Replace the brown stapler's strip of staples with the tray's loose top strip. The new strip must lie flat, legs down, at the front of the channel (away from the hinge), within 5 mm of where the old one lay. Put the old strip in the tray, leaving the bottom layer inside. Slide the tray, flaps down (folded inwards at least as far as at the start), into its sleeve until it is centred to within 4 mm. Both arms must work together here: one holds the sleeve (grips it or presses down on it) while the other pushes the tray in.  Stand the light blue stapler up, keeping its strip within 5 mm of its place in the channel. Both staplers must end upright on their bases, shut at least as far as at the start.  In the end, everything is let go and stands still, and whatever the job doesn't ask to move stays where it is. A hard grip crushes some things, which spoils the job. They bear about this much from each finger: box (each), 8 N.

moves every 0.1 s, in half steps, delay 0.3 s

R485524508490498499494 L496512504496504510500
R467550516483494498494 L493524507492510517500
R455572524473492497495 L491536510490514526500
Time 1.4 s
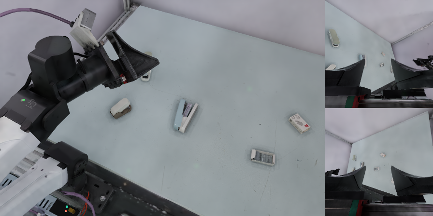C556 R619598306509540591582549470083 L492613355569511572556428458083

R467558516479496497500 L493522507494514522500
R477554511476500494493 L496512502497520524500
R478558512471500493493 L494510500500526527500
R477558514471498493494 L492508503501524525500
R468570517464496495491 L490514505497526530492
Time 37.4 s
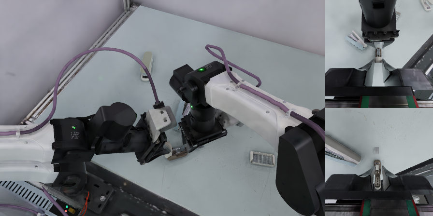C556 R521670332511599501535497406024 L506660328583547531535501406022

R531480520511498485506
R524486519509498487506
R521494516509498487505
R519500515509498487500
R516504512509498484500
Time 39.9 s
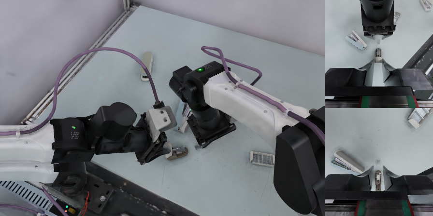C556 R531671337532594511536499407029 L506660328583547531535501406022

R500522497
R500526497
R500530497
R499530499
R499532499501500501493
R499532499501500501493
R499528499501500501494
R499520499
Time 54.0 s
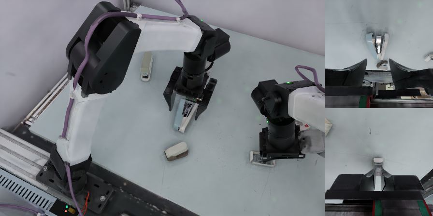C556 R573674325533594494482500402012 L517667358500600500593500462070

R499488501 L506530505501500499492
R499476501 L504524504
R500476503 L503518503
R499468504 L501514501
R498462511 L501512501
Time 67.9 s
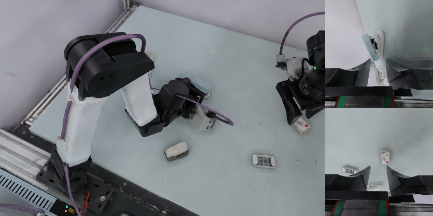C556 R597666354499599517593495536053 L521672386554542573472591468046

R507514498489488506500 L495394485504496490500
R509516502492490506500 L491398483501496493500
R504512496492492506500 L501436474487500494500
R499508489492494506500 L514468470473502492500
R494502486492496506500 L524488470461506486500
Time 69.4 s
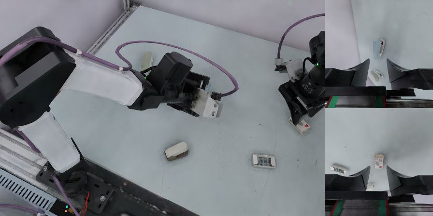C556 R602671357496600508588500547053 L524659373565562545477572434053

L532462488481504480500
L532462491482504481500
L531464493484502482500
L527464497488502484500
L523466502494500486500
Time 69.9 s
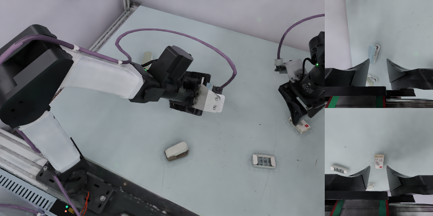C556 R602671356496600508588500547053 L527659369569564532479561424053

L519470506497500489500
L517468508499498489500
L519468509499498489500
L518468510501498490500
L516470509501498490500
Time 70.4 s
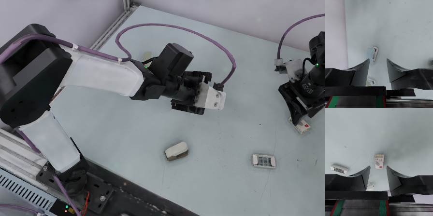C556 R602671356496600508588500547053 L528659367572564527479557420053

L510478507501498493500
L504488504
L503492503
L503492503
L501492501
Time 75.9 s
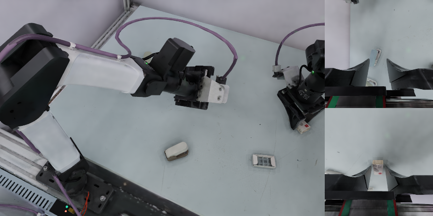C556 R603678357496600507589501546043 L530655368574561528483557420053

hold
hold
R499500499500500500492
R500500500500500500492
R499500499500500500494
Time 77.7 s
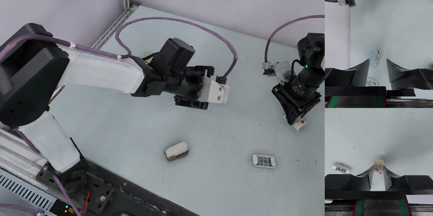C556 R595670356495600507580500559031 L530655368574561528483557420053

R467490486501462501500
R457486485503454500500
R446484489506446503500
R443484492506444503500
R447490493506444503500
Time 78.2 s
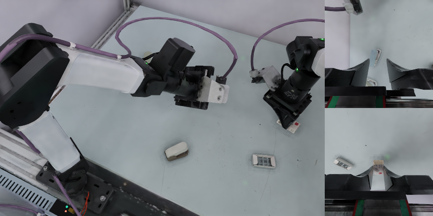C556 R590671352493600503568502573031 L530655368574561528483557420053

R453496495506444503500
R459508492506454503500
R461514495506464503500
R467516497507472504500
R473512503507478504500
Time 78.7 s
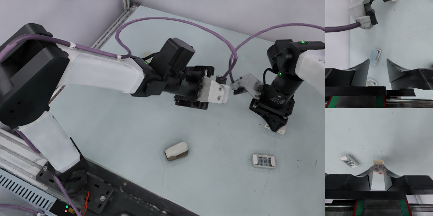C556 R579671350492600500543503590031 L530655368574561528483557420053

R478508504507482504500
R483500507509486502500
R488502505507490504500
R492504503506492503500
R494506503506494503500
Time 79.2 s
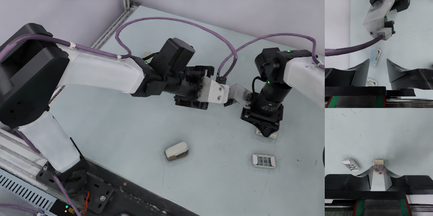C556 R575675348492600499531503595031 L530655368574561528483557420053

R494508503506494503500
R494506503504494501500
R494502503504494501500
R494498503504494501500
R494498503504494501500
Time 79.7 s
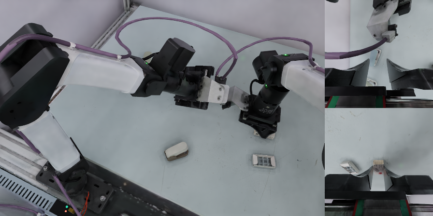C556 R574677348492600500529503596031 L530655368574561528483557420053

R494498503504494501500
R494500503504494501500
R496498502503496503500
R496498502
R496498502
hold
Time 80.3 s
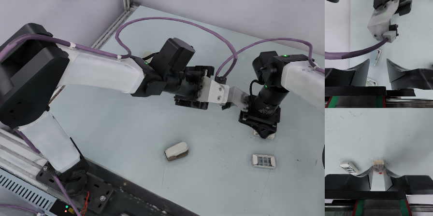C556 R574677348492600501528502596031 L530655368574561528483557420053

hold
hold
hold
hold
hold
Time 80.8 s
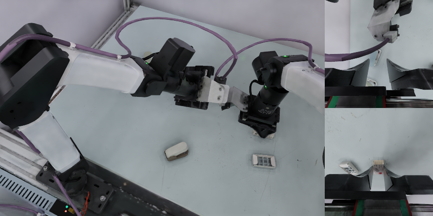C556 R573677349491600502527501596031 L530655368574561528483557420053

hold
hold
R501500499500500500517
R501500499500500500517
R501500499499500499514
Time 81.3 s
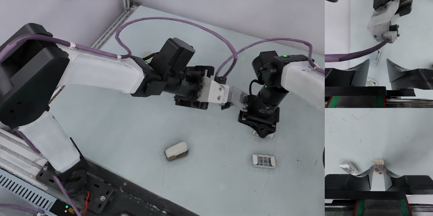C556 R573677349490600502527501596031 L530655368574561528483557420053

hold
R504498501
R503498503
R502498504
R502498504
R502498504
R502468504501500499507
R502438504501500499507
R503438497501516499505
R505448486497532497500
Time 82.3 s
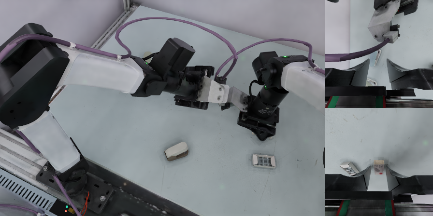C556 R573677348490599501527502596047 L530655368574561528483557420053

R507466471494548497500
R508478467491558498500
R510484468491562498500
R510486468491564498500
R510490471493564496500
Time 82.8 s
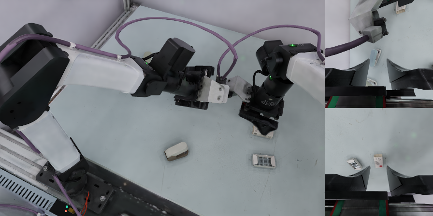C556 R572669349490599504538501593053 L530655368574561528483557420053

R511494473491566495500
R513498474490566496500
R514502472490568496500
R516502474490568496500
R517502475490568496500
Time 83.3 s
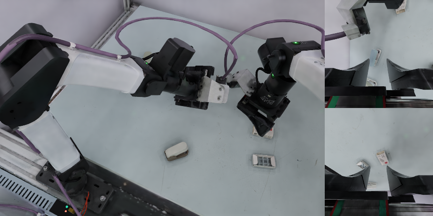C556 R571666346490599505563503578053 L530655368574561528483557420053

R517502472490568496500
R517502469490568496500
R517504469491568495500
R516502474491568495500
R514504475491568495500
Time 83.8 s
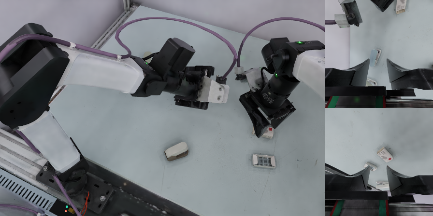C556 R571666344491600504586506551053 L530655368574561528483557420053

R516504477491568495500
R516506474491568495500
R517506475491568495500
R516504477494568495500
R515504481494568495500
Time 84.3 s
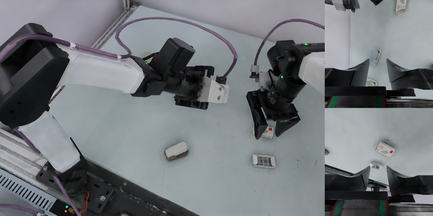C556 R572665339492600502599507514053 L530655368574561528483557420053

R516506482495568493500
R515506486497568494500
R516508485497568494500
R516508485498568493500
R516508488498568493500
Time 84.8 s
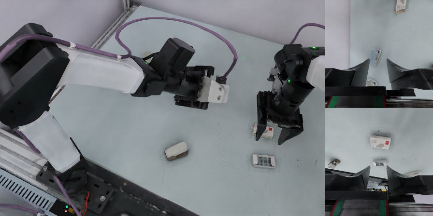C556 R572665336493600500597507479053 L530655368574561528483557420053

R515508489498568493500
R515510492498564493500 L526510489490504496500
R517512491498560493500 L552518475481506494500
R518512492498552493500 L568522470474508493500
R518512492497554492500 L581532457461510489500
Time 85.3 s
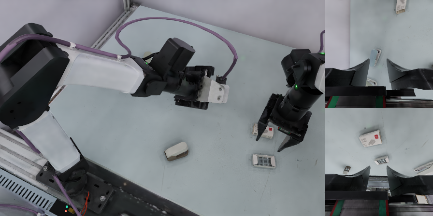C556 R572665333494600500586505449053 L530655368574561528483557420053

R519510490497558492500 L584534452454512485500
R518512492497546492500 L562524461461508486500
R518512489497548492500 L566524457458510487500
R519512490498550493500 L572524449457510485500
R519514490498544493500 L569518457461510486500
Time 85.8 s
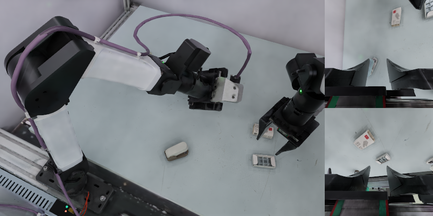C556 R572665331495600500565504424053 L541658365577561517482546413053

R519514490497548492500 L572526449457512485500
R519514493497554492500 L574528448453514487500
R518516492497544492500 L562518459461512486500
R519516488495548493500 L566520454458512487500
R521516489497550492500 L558520450455512487500
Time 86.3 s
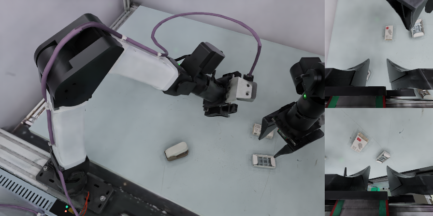C556 R573664330495600501546503411053 L553662360582558502481529406053

R521516489497544492500 L554514457463512488500
R521520486497542492500 L550518459468510490500
R522524488497538492500 L542516460474510493500
R522526485497536492500 L543512461478508494500
R523526486497532492500 L539514465481508494500
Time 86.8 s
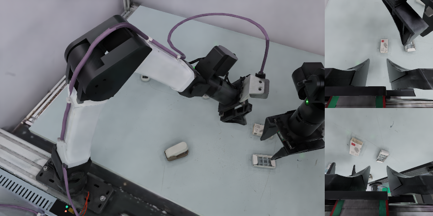C556 R572665328496600500526501403053 L563665356585551488479513403053

R522522488497528492500 L532516467483508495500
R522520490498522493500 L523514475486506498500
R521522489497524492500 L515512481489506498500
R521526486497528492500 L509508481490504499500
R520530483495532493500 L505510483492504500500
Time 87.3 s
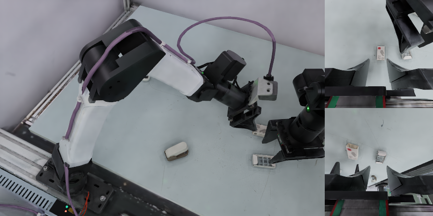C556 R573666326496600500509500400053 L570667352587546481477504403053

R522532482495534493500 L505510483492504500500
R521528486495528493500 L503512484493506502500
R521522492497522492500 L503510484494506500500
R518518495498516493500 L502508489
R519516493497512492500 L500504494
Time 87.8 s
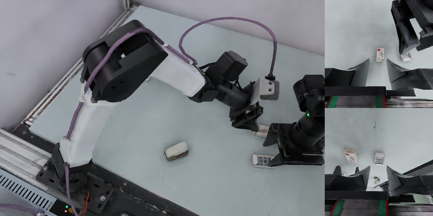C556 R573669325496600500497500400053 L571667351587545480477502403053

R519516490497508492500
R519516490495508493500
R517514491495506493500
R512510495497504494500
R506506497
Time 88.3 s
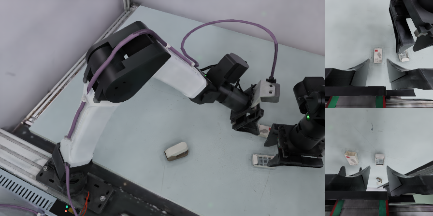C556 R574670325497600500491500400053 L572668349586545477474500403053

R503504497
R500504497
hold
hold
R496512499 L503510500
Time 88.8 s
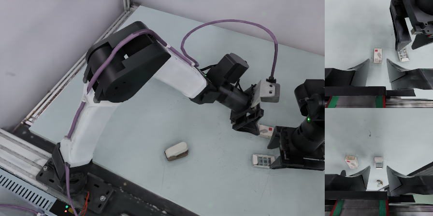C556 R576671324500600499488499401053 L572668349586545477474500403053

R493522499 L506518500500502500500
R491528498 L508522500
R490528499500500503500 L510520501
R489526501 L511510499501504499500
R490526502497500503488 L510504501503504497488
R490528502497500503488 L507504498503504497488
R490532502497500503490 L506508497501502499490
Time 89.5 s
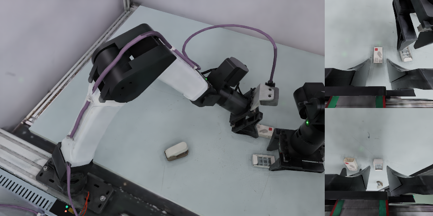C556 R576673324500600500488500401053 L572673349586546476474498403053

R490530499 L503508497
R490524496 L503506497
R490518499 L503502497
R491514498496498502491 L503498497501502499494
R490514496494498503491 L501498496501502499494
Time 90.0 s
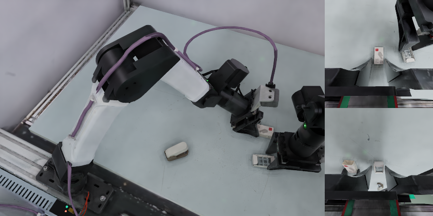C556 R576676324500600501487501401042 L573674350586546476474498404042

R491514495494498503493 L501498496501502499495
R493512496 L501498496
R493506499 L501500496
R493500502
R493498502
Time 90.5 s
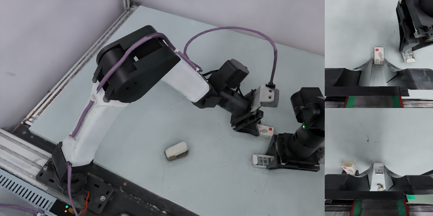C556 R576678324500600500487500401033 L573674350586545476474499404036

R493498502
R496498502501500501493 L497502500500500500493
R497498503500500500493 L497502500500500500493
R500498503500500500494 L497502500501500501495
hold
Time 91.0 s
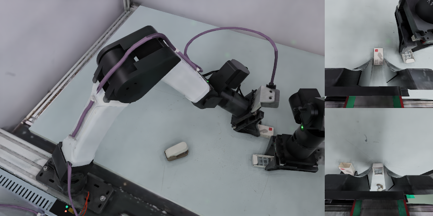C556 R575678323499600499487499401032 L573674349586545475473499404035

hold
hold
hold
hold
L497504500
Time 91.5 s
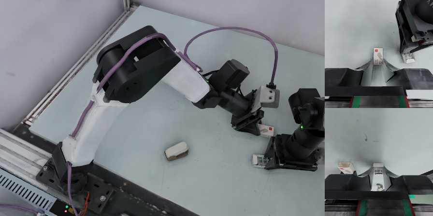C556 R575678324499600499488499401028 L574674349586545475473500404031

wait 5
R501490499
R501482499
R504452501501504499500
R507422504500506497500
R528410514500514494500
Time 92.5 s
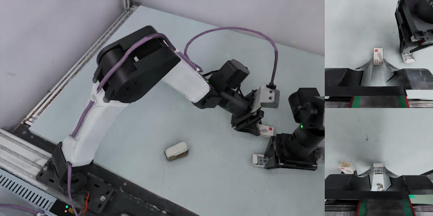C556 R575678324499600499488499401028 L574674349586545475473500404031

R549408523501520490500
R571434529499526489500
R591462528496530486500
R577484516494524486500
R576504514489524485500
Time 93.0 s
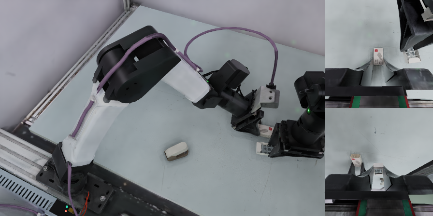C556 R575668328499600499485499401028 L574674349586545475473500404031

R576510517489524485500
R566504519492520488500
R575516524495524485500
R570528520494522486500
R557530514494520486500
